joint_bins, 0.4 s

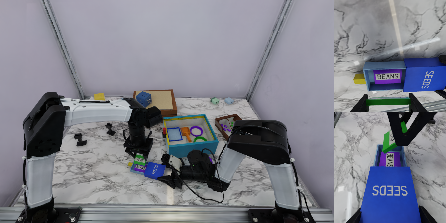R joints 63 121 33 65 -12 -4, 176 13 18, 23 90 -38, 97 -25 0, 60. L joints -51 114 89 -67 5 -37, 215 104 73, -9 -2 -100, -25 -97 4, 49. Camera -180 1 658, 76 -1 -64, 0 -100 1

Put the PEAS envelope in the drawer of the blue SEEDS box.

128 128 128 128 128 128 128 128 129 129 127 129 128 120
